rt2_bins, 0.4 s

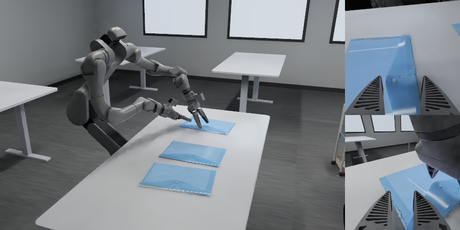R 352 357 37, 53 71 -47, 80 -60 -1, 59. L 488 305 33, 52 -7 -85, -16 -99 -1, 102. Camera 982 -1666 838, -32 88 -34, 94 34 0

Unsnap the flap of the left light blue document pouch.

0 129 127 122 127 128 128 216 129 128 122 128 128 128 37
